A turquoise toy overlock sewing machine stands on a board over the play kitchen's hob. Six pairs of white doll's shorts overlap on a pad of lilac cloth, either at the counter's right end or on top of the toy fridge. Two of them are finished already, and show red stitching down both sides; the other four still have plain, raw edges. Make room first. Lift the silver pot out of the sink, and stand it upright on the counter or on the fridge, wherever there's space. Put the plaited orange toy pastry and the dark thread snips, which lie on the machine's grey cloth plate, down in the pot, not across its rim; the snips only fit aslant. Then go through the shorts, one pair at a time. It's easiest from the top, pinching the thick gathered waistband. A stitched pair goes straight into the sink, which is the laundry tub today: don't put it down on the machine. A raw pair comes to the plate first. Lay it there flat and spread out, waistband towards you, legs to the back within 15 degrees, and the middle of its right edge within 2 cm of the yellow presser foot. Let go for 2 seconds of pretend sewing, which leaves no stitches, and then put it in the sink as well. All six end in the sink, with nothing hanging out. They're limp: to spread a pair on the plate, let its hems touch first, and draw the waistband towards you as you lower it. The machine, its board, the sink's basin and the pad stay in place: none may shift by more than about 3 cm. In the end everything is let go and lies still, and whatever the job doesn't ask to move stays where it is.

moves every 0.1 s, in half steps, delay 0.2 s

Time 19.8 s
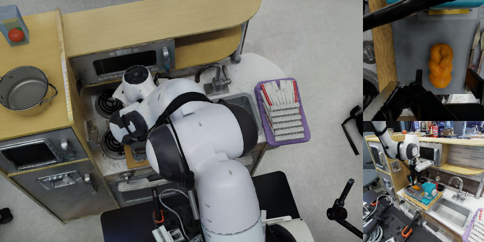C565 R472837400500600500524500403058e514690329

R493556501
R495558506
R494554512
R494538515
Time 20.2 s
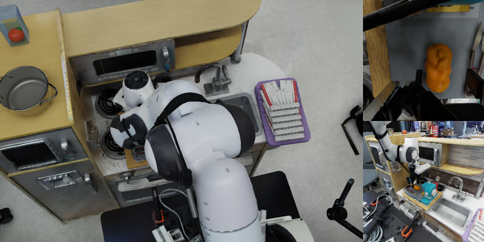C565 R472843398500600499525499403058e513693330

R494524518
R492512516
R492504516
R492502516501500502460
